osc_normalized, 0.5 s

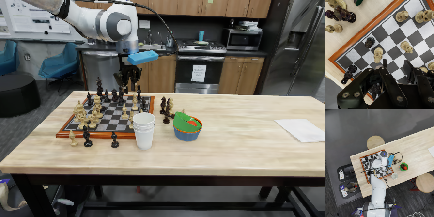R 627 -169 139, 0 0 -100, -89 46 0, 40. Camera -68 -456 467, 85 16 -49, 21 -98 3

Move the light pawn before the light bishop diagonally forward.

[-0.110, 0.025, -0.076, 0.000, 0.000, 0.000, 0.10]
